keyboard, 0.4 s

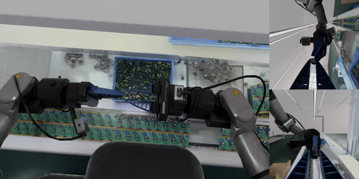R -13 909 164, -98 -17 8, 8 0 100, 22. L -37 908 169, 98 -17 -8, 17 99 -1, 12. Camera 1127, 0 98 20, 100 0 0

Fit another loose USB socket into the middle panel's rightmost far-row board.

R> a4 r1 x22 L> x5
